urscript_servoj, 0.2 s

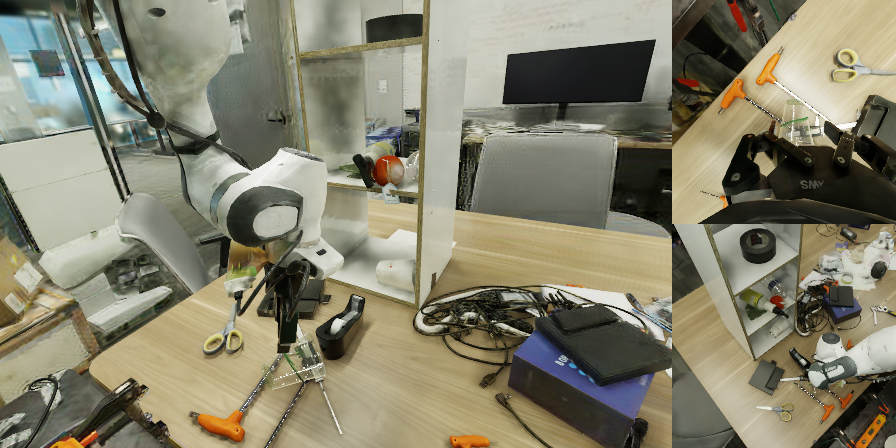R joints -5 27 8 -137 15 155 31, 440 50 124, -18 16 -97, 69 73 0, 80. Camera 118 -332 563, 74 54 -41, 56 -83 -7
servoj([-0.0940, 0.4755, 0.1478, -2.3980, 0.2704, 2.7099, 0.5438])
rq_move(0)

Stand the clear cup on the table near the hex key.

servoj([-0.1007, 0.4901, 0.1520, -2.3939, 0.2865, 2.7308, 0.5485])
